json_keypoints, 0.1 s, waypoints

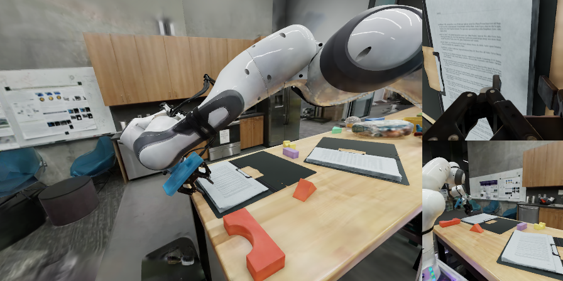R 574 275 37, -11 -60 -79, 16 77 -61, 45. Camera 152 499 369, 81 -51 -30, -56 -82 -10
{"arm": {"points": [586.9, 347.5, 131.3, 568.4, 249.8, 56.7, 578.8, 300.1, 16.6]}}

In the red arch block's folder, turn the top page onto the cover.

{"arm": {"points": [579.7, 348.6, 131.7, 564.1, 250.2, 57.2, 572.1, 301.2, 17.0]}}
